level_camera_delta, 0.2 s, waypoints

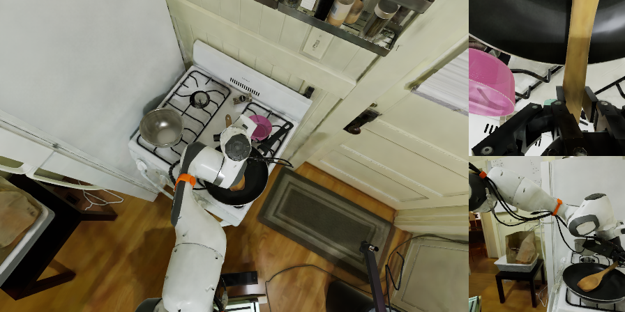R -14 856 359, -7 87 49, -99 -2 -12, 24. Camera 976, 0 96 30, 100 0 0

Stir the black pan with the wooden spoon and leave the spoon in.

R500499499500500500477
